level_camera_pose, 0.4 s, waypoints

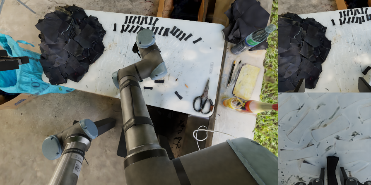R -27 716 250, 1 100 -2, 80 0 61, 28. L -447 297 159, 13 87 47, 95 3 -31, 87. Camera 724, -13 99 10, 99 13 0
R493679313501600498580500561028 L388574290513587547595503469087

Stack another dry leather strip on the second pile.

R493678313501600499579500561010
